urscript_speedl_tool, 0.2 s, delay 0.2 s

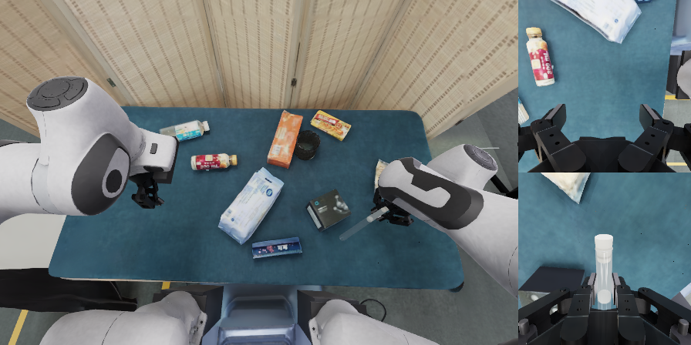R 360 744 173, -19 97 -11, 52 0 -86, 18. L -249 555 205, 1 100 0, -5 0 -100, 85. Camera 865, -2 92 39, 100 2 0

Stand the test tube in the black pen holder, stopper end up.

speedl(in_tool([0.008, -0.150, -0.080, -0.02, 0.43, 0.07]), a=5) # right
rq_move(254) # right
speedl(in_tool([0.000, 0.000, 0.000, 0.00, 0.00, 0.00]), a=5) # left
rq_move(0) # left
